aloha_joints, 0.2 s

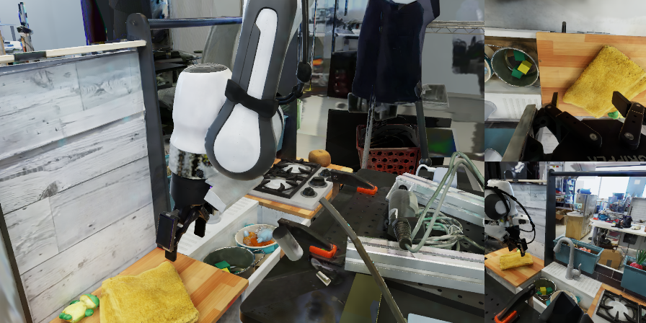R joints 24 45 -3 -124 0 178 17, 527 201 216, 15 3 -99, -10 99 2, 89. Camera 80 676 646, 52 -77 -37, -83 -56 0
[0.426, 0.780, -0.058, -2.169, -0.008, 3.103, 0.293, 0.99]

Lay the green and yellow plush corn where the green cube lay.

[0.544, 0.853, -0.126, -2.081, 0.000, 3.157, 0.357, 0.99]
